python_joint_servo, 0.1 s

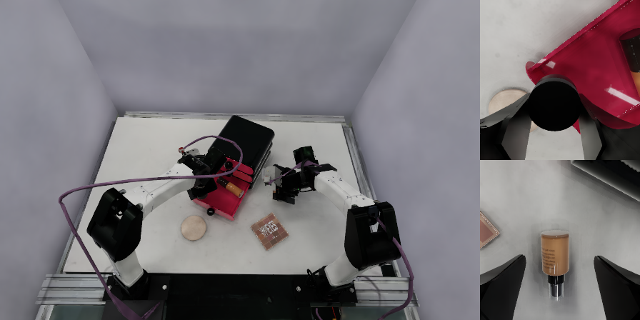R joints 13 95 61 -36 -31 -72, 333 -171 78, 19 57 -80, 98 -5 20, 70. L joints -37 103 78 -54 -23 -62, 312 121 96, 39 21 -90, 47 -88 0, 47. Camera -99 0 938, 55 -2 -84, 0 -100 3
right.servo_j([0.221, 1.653, 1.061, -0.621, -0.539, -1.259])
right.gripper.move(0.070)
left.servo_j([-0.649, 1.804, 1.359, -0.934, -0.399, -1.081])
left.gripper.move(0.047)

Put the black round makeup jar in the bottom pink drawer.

right.servo_j([0.215, 1.665, 1.047, -0.601, -0.541, -1.268])
right.gripper.move(0.071)
left.servo_j([-0.689, 1.961, 1.543, -1.006, -0.452, -1.214])
left.gripper.move(0.003)
